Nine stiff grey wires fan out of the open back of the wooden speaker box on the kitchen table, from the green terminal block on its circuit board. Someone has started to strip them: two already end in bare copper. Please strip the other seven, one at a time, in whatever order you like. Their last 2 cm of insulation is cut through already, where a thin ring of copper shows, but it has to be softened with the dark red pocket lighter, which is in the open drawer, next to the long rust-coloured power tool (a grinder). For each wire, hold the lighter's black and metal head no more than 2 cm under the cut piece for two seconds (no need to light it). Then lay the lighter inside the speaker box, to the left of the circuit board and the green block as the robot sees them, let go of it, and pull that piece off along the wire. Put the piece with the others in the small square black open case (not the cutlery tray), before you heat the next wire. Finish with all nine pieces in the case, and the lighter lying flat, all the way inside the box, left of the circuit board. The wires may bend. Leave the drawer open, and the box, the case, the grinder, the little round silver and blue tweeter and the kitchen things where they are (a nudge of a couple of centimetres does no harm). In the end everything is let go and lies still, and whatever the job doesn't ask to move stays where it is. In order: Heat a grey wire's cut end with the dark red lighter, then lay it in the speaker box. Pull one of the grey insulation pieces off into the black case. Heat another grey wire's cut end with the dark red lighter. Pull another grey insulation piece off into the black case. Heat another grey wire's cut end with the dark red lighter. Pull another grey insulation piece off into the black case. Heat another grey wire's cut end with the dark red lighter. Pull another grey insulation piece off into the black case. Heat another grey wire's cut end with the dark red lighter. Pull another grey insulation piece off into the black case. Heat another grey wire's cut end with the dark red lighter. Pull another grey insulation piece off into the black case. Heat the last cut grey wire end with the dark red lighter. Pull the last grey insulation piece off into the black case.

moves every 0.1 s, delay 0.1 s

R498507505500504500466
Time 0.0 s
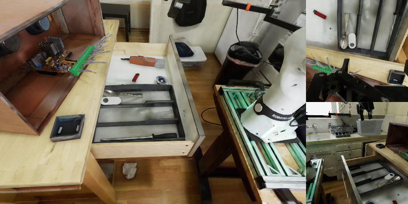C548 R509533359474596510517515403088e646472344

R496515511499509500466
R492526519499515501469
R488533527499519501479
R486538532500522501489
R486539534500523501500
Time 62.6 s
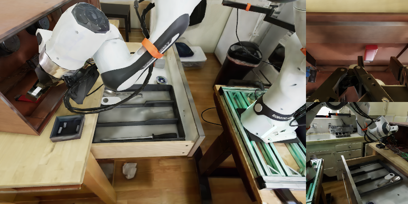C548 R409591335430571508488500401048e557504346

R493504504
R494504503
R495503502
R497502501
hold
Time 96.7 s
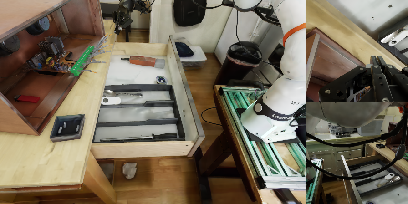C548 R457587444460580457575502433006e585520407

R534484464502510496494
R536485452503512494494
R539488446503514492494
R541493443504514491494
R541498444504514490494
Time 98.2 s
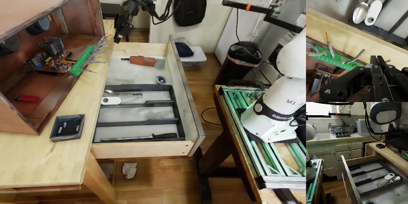C548 R465575395457587475550500413006e600481379

R513510456505511492494
R512510458505511492494
R512512461505511493494
R510513462506510493494
R509513463506510493494
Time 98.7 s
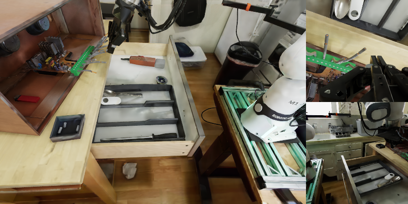C548 R462575375460589479543498410006e598477369

R507514464506509493494
R505514465506509494494
R503514465506509494494
R501514466505509495494
R498513465504508496494
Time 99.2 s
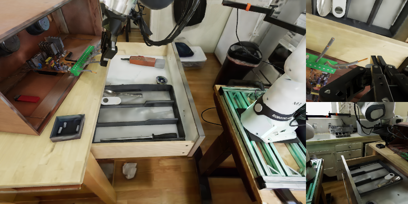C548 R460577358464592484536498407006e594477363

R495513465504508496494
R492513466503507497494
R490515465502507497494
R488516464501507497494
R488517465501507497494
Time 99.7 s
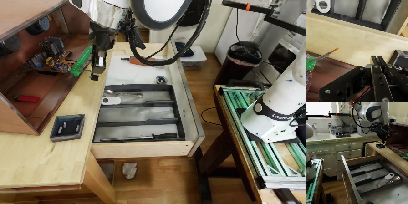C548 R456579341465593489530500405006e589479359

R487517464501507496494
R487517464502507496494
R488516464502507496494
R488517464502506495494
R488516467502506495494
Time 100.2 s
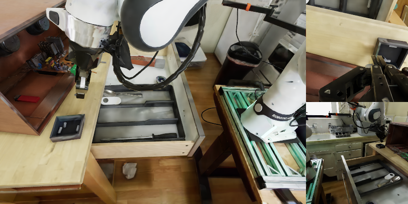C548 R450582324466594490525499403006e580483356

R489516472502506496494
R491515480503506496494
R494518488503505496494
R496519494503504497494
R497519497503504497494
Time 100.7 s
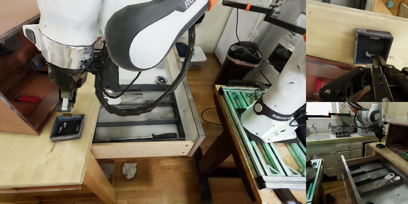C548 R445585311468594491522498403006e573487352

R499518500503504497494
R500516500503503498494
R502513502503503498494
R502512503503503498494
R502513504503503498494
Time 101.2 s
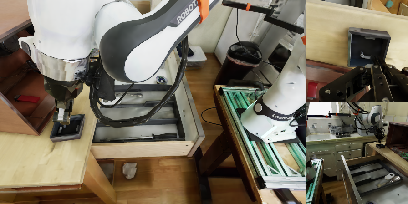C548 R443589308468595492521498402006e569490351

R503514504503503498494
R503513505503503498494
R503511505502503499494
R503508506502503499494
R504506507502502499494
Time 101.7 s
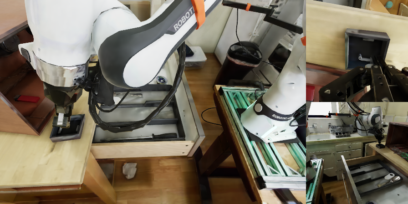C548 R443592307469595492521498402006e568492351

R504506507503502499494
R504506507503502499494
R504506506502502499494
R505504504
R505503503
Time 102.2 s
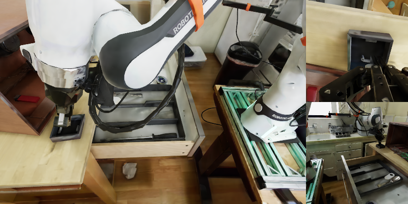C548 R443593308469595493520500402006e567492351

R504501502
R503500501
R503499501
R502499501
R502499501
R502498501
R502498501
R501498501
R501498501
R501498501
hold
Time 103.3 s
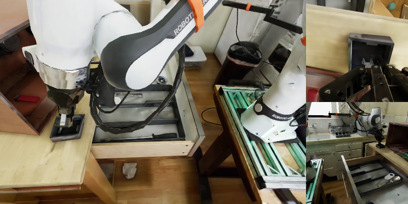C548 R444594308470595494519500402006e568492351

hold
hold
hold
R500507501
R500513500
R499516500
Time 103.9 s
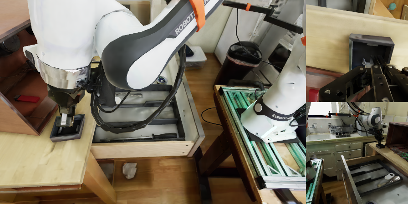C548 R444594309470595495519501402006e568492351

R497516498
R495512496
R493509494
R492506492
R491505492
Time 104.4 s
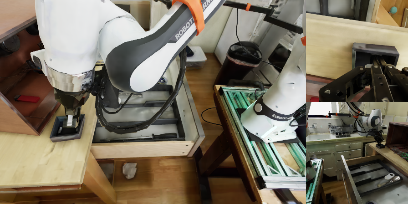C548 R446597310472596496519501402006e568492351

R491505492498500502514
R492505493499500502510
R493504495499500501510
R494501498
R495499499
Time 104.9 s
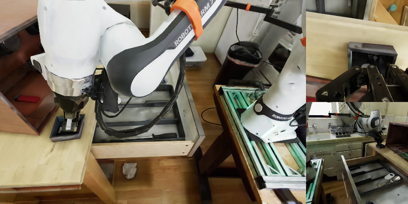C548 R445599308470595495519500402016e567493351

R497498501
R499499501
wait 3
R501491500
R501482500
R501468501
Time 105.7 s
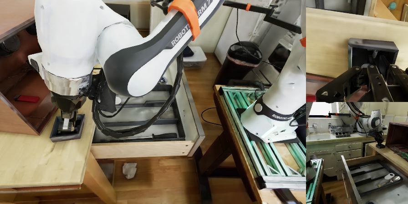C548 R443598308469595494518500402016e566493351

R504458502500500500500
R501457512500503504532
R499461522499506508532
R495476533498510513530
R493490539497513516520
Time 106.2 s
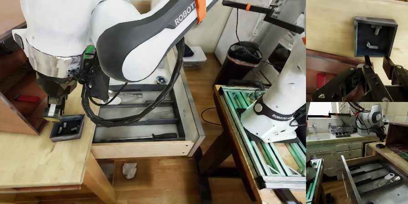C548 R438585311462592496515501401032e569490350

R492501542498514518511
R491505542499514519500
R485506536499513517500
R480505531499511516500
R476504526499510514500
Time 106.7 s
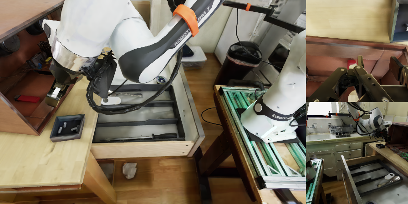C548 R430586327441581503498502400048e570490350

R468507520499507511500
R463509514499505508500
R460510510499504506500
R464509508499503505500
R468508506498502503500
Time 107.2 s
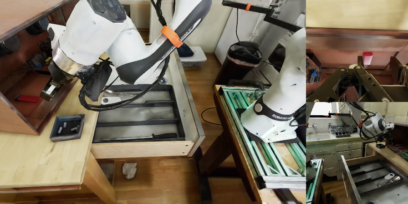C548 R421588334433574509489502401048e564495346

R472506505498501503500
R476505504
R480504504
R483503504
R487502504
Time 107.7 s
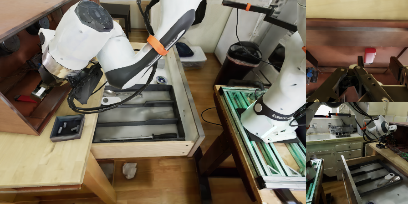C548 R412591335431572509488501401048e559502346

R488502504
R488503505
R488503505
R490503506
R493502506
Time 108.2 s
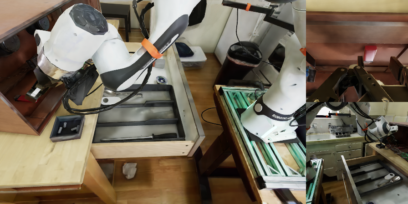C548 R409592335430571509489501401048e556505346

R496502505
R498501505
R499501505
R499500504
R500500503
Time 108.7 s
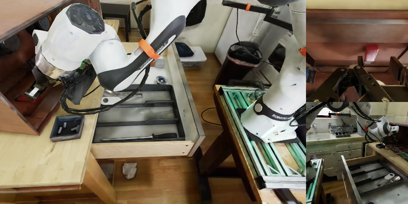C548 R407592336431571509488500401048e555506347

hold
hold
hold
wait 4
R493505500501498500500
R487510501501496500500
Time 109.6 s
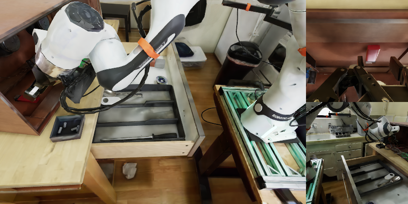C548 R407592336431572508488500401048e555507348

R486510501500496500500
R484511501500497500500
R483510502500497500500
R484509501
R486506500
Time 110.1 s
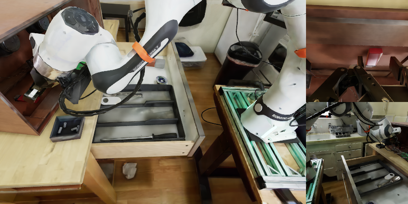C548 R404596337432573506492501400048e553512350

R488506500
R489506500
R490506500
R490506500
R491505500
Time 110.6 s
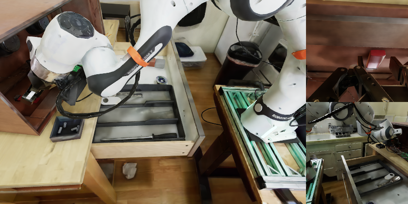C548 R400598337432573505493501400048e550516350

R492504500
R494502499
R495501499
R496500499
R497500499
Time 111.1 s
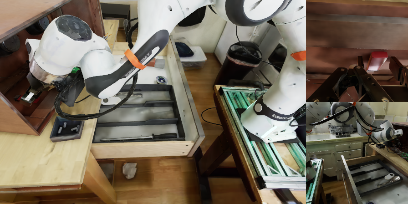C548 R399600337431573505493501400048e549519350

R498500499500499501460
R498500499500499501460
R499500499500499501460
R499499499499499501465
R499500499499500500475
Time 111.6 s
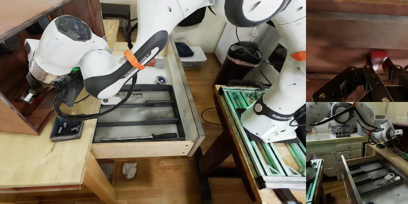C548 R398600337431572505493501400024e549519350

R499500500499500500477
R500500500500500500477
R500500500500500500477
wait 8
R503493499
R505486499
R517480498
R530475498
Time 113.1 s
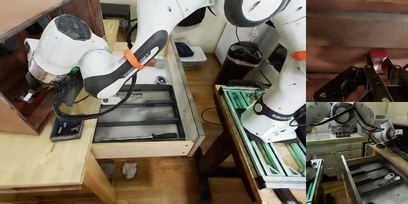C548 R398599337431572505494500400023e550518351

R543472500
R553471503
R561463510
R568455515
R572449520
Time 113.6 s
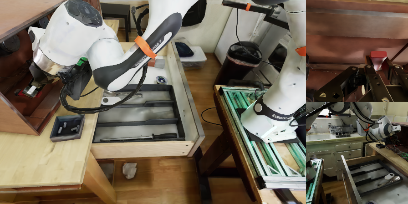C548 R407590335430571503496500400023e556506351

R561462518
R563463518
R560471518499500498490
R559473521499499497490
R557476526500498497490
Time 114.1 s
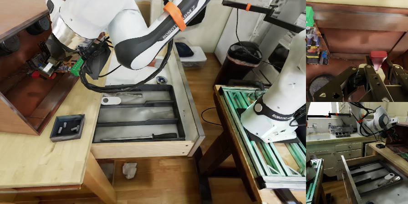C548 R422575342430572504495500400023e570490353

R554481532500496497490
R552487535501495497490
R549492537501495497490
R546497539502494496490
R544499539502494496490
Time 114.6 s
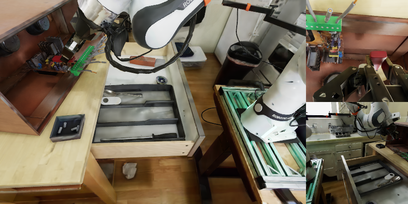C548 R435568354433574499500499400023e584482360

R542501539502494496490
R541503540503494495490
R541505540503494494490
R540506539503494493490
R539507538503493493490
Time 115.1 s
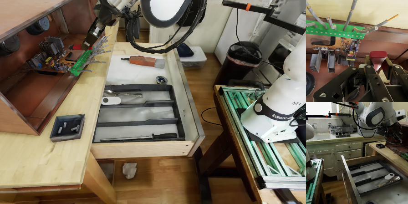C548 R446566370434575494508499400023e594479369

R538508537502493494490
R536509536502493494490
R534510536501493494490
R534510536501493494490
R533509534500493494490
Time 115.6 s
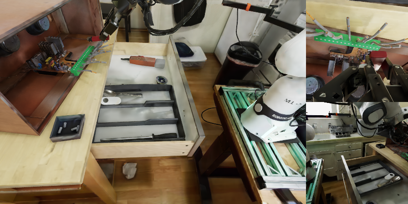C548 R457565386439579491516501401023e604478376

R532509534500493494490
R532508534500493494490
R530507534500493494490
R530509534500493494490
R530512535501492494490
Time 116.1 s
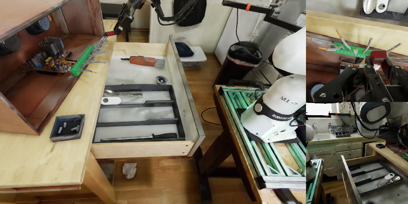C548 R467566402443581487523501403023e612480383

R529515533501493494490
R523527525501494495490
R518540517501495495490
R514548511501496495490
R508550503501497495490
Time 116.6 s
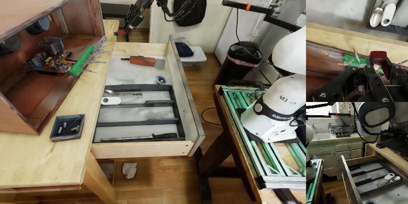C548 R474572414446583484530500405023e615484389

R503548498502498496490
R495534494502499498490
R489521492503500498490
R485511492503500498490
R483504494503501498490
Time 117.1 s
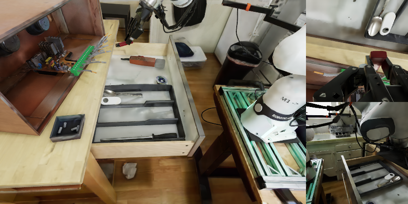C548 R473583413448583480533498405023e612488394

R481501495503501498490
R482502496503502497490
R488504498502502497490
R490503498502502497490
R491500499502502497490
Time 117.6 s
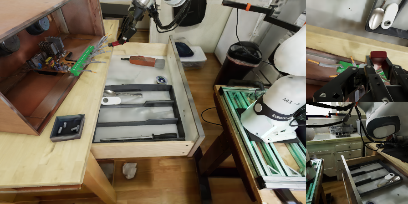C548 R466581410447583481534500406023e607489394

R492498499502503496490
R493497499502502496490
R497500499502502495490
R500503500502502495490
R503506501502502495490
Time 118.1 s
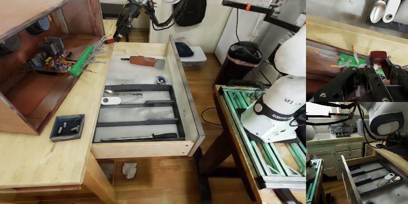C548 R462578409447582481534500406023e605489393

R504507502502502495490
R504507502502502495490
R504508501502502495490
R504506500501502496490
R503504500501502497490
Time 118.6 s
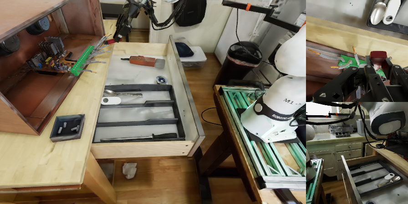C548 R462579410448584482533500406023e604489393

R503502501
R503500502
R503499501
R502499501
R502499500
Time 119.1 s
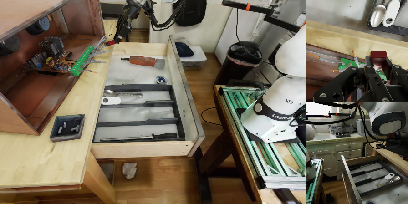C548 R462580410450585483532500405023e603489393

hold
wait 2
R501501499
R501502499
R501501499
hold
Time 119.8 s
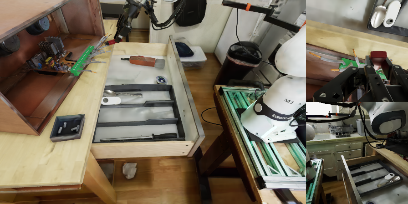C548 R463580410450585484532500405023e603489392

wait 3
R497497499
R495494498
R494494498
R494493498
R494494499
R494495500
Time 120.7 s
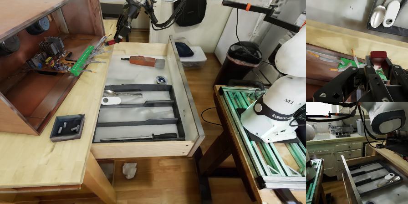C548 R463579409450585484532501405023e603488392

R495496500
R495496500
R495496500
R496497500
R497498500
hold
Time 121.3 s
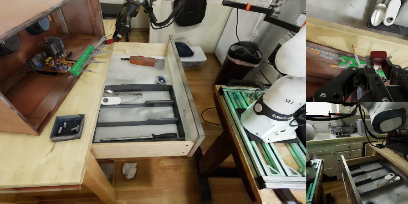C548 R462578409450585484532501405023e603488391

hold
hold
hold
hold
hold
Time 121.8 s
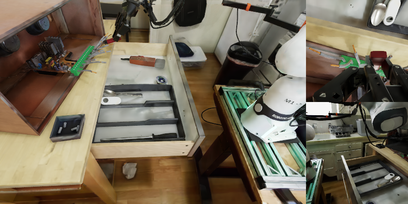C548 R461578409450585484531500405023e603488391

hold
hold
hold
hold
hold
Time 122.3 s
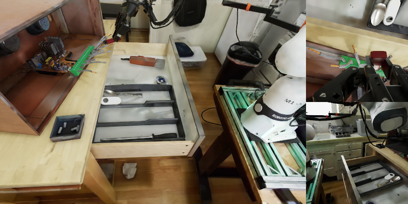C548 R461578409450585484531500405023e603488391

hold
hold
hold
hold
hold
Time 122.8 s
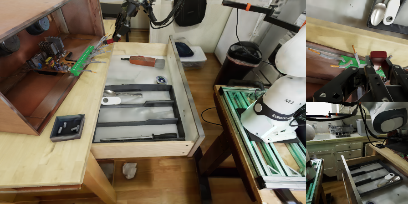C548 R461578409450585483531500405023e603488392

hold
hold
hold
hold
hold
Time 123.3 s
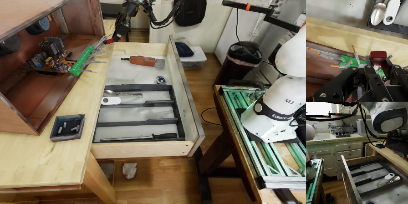C548 R461578409450585483531500405023e603488392

hold
hold
R509501503
R518501506
R532502511
R545503513
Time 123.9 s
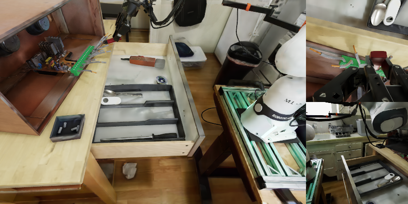C548 R462578410450585483532500405023e604488392

R543493511
R537482507
R521474493502502499490
R508470481502503498490
R498481468503505498490
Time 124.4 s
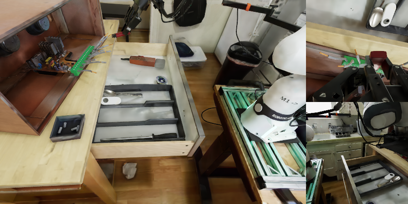C548 R471571413447582481532499405023e613486391

R492493461502507498490
R490502460502510499490
R486506461502511500490
R484507462502512501490
R484507464503512501490
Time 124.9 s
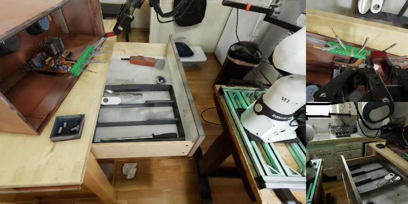C548 R465566397445581481529498404023e610481384

R483507466503512502490
R483506467503512502490
R483505468503513502490
R483503468503513502490
R483502467503513503490
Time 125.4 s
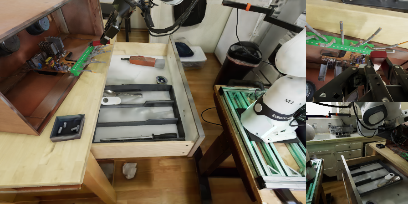C548 R455568381441579486520498402023e602479376

R484501467503512503490
R484500467503512503490
R483499468503511504490
R482497468503511504490
R480495468502510505490
